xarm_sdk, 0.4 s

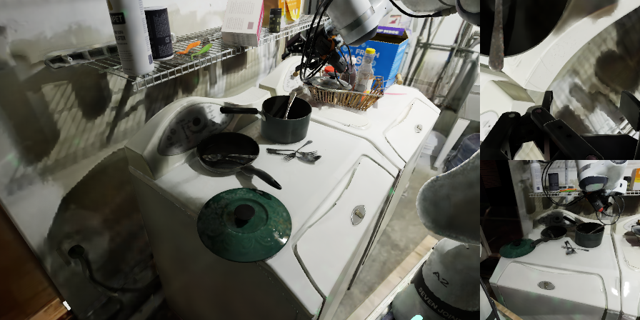R 705 -221 251, 71 27 -65, 29 72 63, 68. Camera 14 523 541, 65 -49 -58, -60 -80 1
arm.set_servo_cartesian([705.4, -221.4, 251.4, 135.9, 25.9, 135.0])
arm.set_gripper_position(682)

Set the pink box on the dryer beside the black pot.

arm.set_servo_cartesian([725.1, -220.3, 297.3, 113.8, 31.1, 137.2])
arm.set_gripper_position(757)
